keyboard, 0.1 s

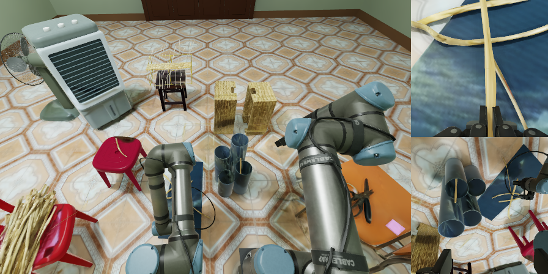R 287 548 447, -38 89 26, -79 -16 -59, 87. L -175 1260 466, -19 92 35, 89 0 46, 8. Camera 1315, -1 76 65, 100 2 0

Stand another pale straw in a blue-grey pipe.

L> d1 r28 w5 k1 l1 x8
